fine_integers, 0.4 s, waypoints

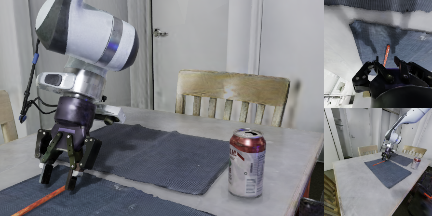R 619 46 23, -2 45 -89, -100 -5 0, 60. Camera 130 499 323, 48 -84 -23, -87 -50 0
61931,4566,2349,-20166,19114,4813,6005

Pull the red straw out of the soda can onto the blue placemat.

61747,4433,7964,-20187,19148,4858,8840
